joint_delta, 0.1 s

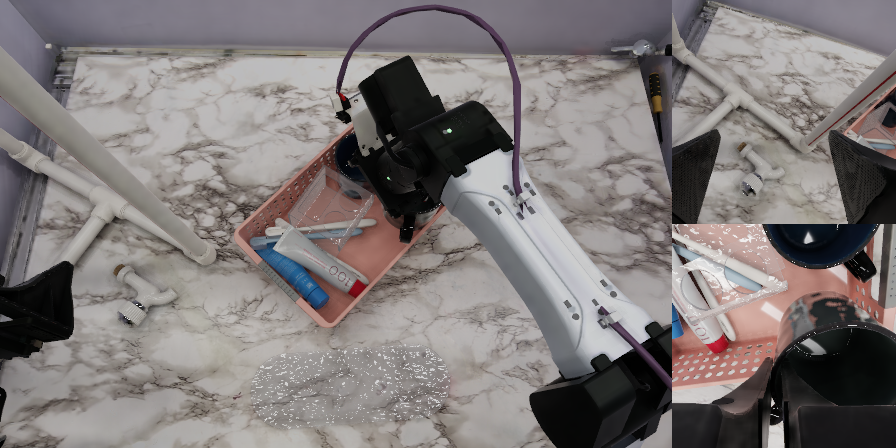R joints 29 124 120 -66 -3 -7, 406 -70 142, 28 22 -94, 61 -80 -1, 7. L joints 16 32 41 -19 13 -14, 255 335 273, 98 6 -20, 11 -96 27, 86. Camera 148 0 756, 34 1 -94, 2 -100 0

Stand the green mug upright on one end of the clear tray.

R547429528449506507493
